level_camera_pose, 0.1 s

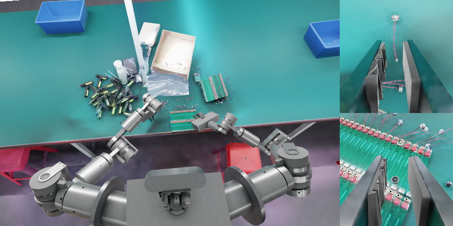R 156 1306 651, -42 64 65, 86 3 52, 17. L -163 1339 644, 0 100 0, 77 0 64, 13. Camera 1381, -2 89 46, 100 2 0
R539827413458564565586503552017 L459835411500600500577500564013

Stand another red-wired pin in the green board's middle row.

R539827413459564565586503551018 L459836411500600500577500564012
